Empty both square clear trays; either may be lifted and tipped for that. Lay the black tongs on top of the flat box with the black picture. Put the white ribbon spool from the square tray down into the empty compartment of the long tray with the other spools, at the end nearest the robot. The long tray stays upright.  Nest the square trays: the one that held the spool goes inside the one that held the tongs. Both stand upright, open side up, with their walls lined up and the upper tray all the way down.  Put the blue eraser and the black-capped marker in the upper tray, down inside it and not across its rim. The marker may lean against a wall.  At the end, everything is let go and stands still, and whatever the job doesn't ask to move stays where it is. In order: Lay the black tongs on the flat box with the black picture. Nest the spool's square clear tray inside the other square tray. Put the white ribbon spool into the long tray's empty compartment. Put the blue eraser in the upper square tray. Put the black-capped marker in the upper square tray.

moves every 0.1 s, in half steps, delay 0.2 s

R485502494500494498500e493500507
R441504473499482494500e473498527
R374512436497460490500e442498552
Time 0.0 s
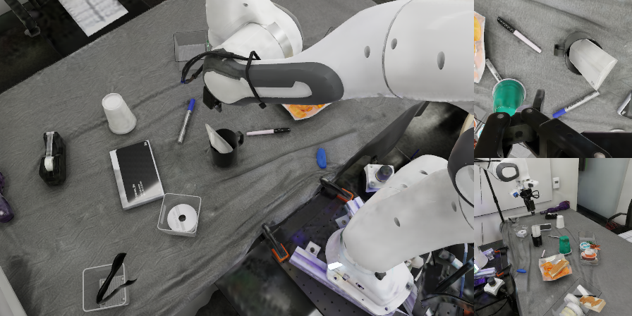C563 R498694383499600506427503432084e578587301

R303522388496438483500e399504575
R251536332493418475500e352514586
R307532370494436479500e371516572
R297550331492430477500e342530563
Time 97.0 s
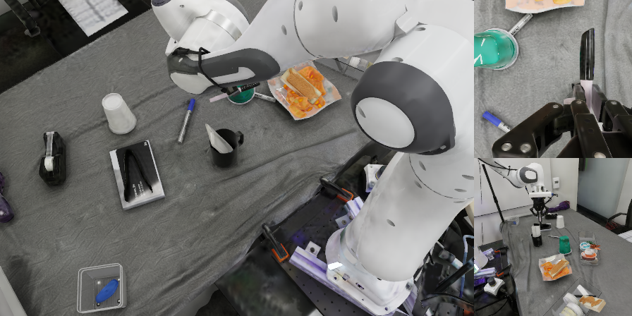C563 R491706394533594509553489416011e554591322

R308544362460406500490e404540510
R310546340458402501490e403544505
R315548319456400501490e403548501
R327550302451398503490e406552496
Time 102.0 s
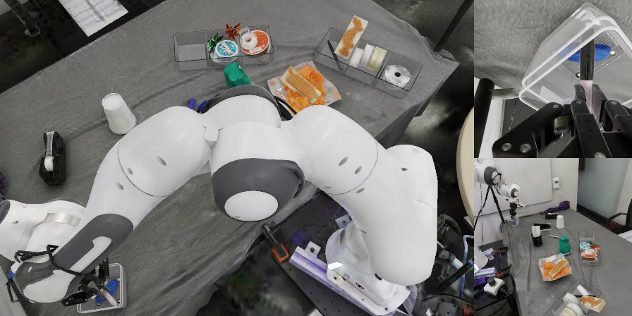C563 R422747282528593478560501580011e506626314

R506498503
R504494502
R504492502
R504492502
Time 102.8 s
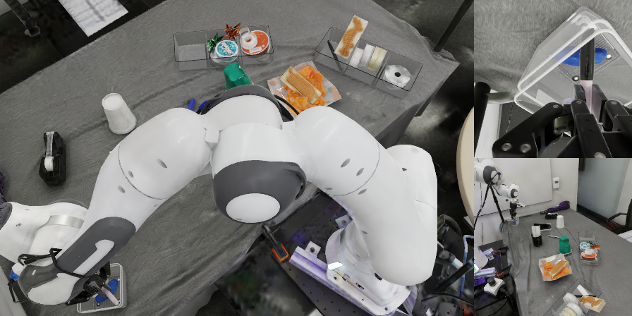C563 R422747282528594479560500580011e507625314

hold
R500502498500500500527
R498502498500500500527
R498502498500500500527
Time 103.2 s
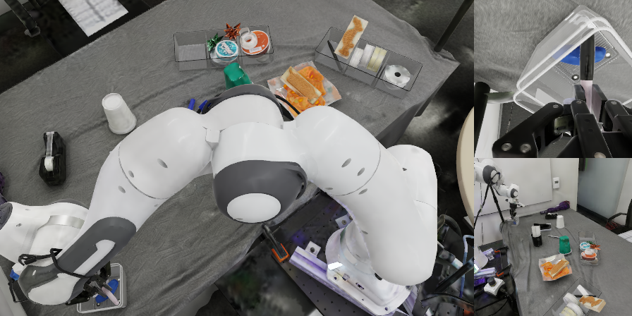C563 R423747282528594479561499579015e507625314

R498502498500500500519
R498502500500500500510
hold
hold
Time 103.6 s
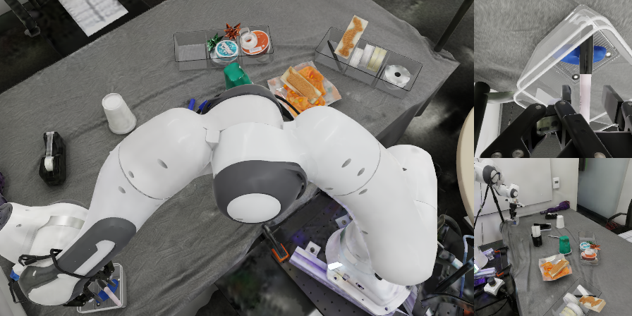C563 R423747282528594479561499579038e507625314

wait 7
R498464500
R498428500
R498392500
R504366498
R509354495
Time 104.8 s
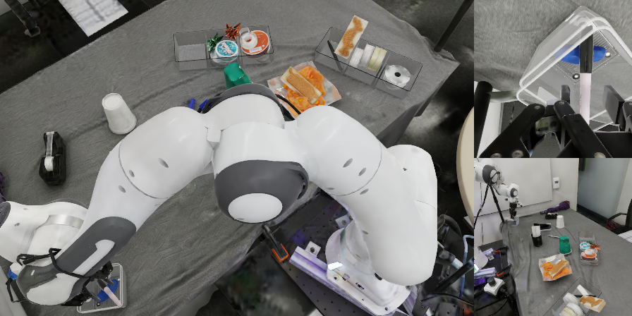C563 R421742282527594480561500579038e509623313

R513354493
R515394492494500495500
R515436492492500495500
R515472492490502495500
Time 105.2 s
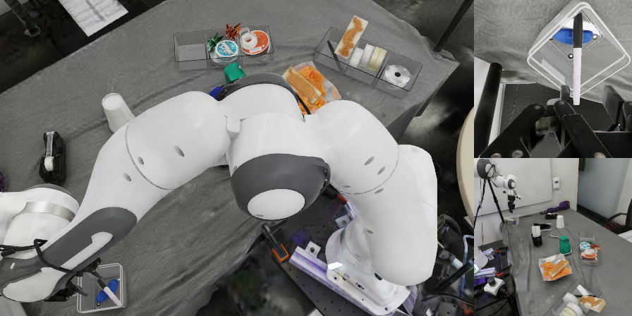C563 R421723283526595483560498580038e513616312

R513490489490502495500
R515494490491502493500
R513494487490500495500
R511496489492500495500
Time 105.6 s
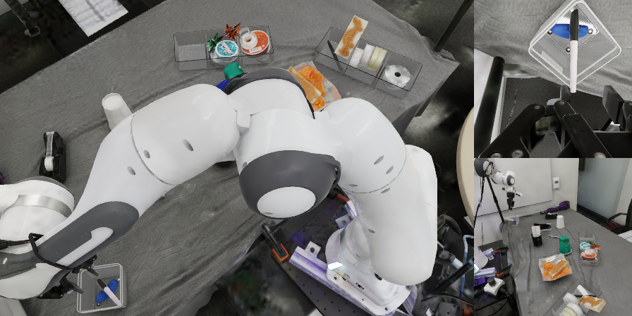C563 R421720283526595482561499579038e515614312

R507498493494500497500
R504500496
hold
hold
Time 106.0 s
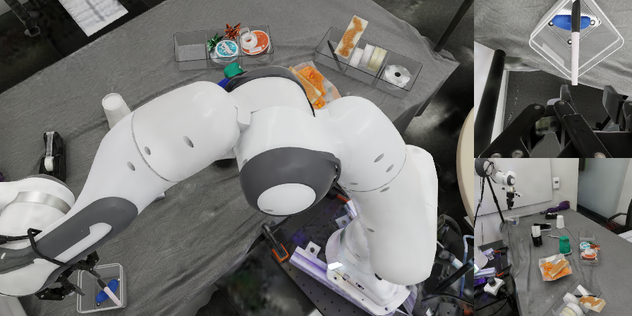C563 R423719282528594479562500579038e515614313

hold
hold
hold
hold
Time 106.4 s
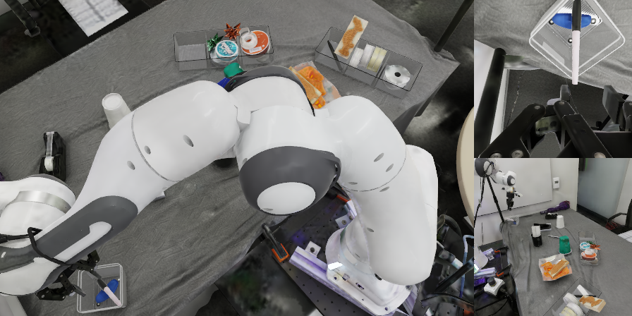C563 R423719282528594479561500579038e515614313

hold
hold
hold
hold
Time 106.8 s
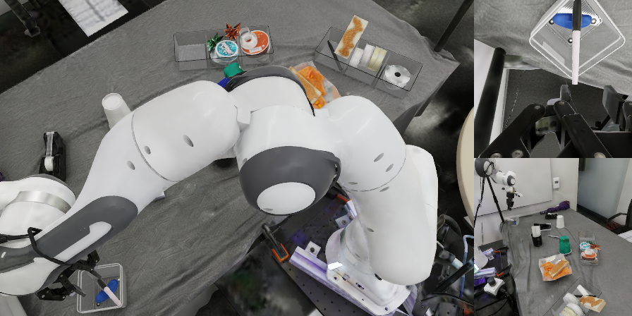C563 R423719282528594479561500579038e515614313

hold
hold
hold
hold
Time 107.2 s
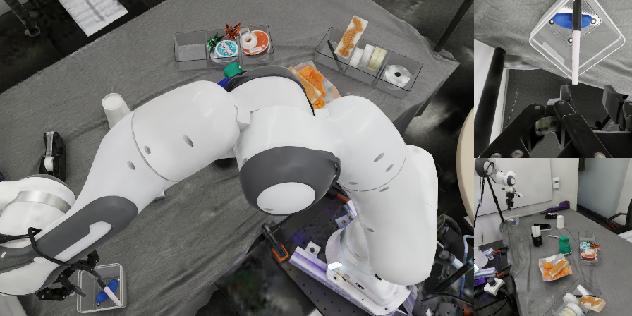C563 R423719282528594479561500579038e515614313

hold
hold
hold
hold
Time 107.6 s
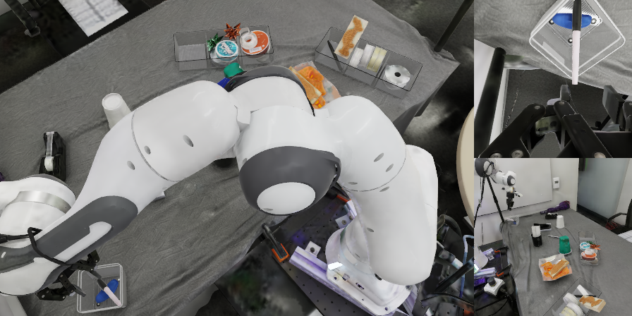C563 R423719282528594479561500579038e515614313

done
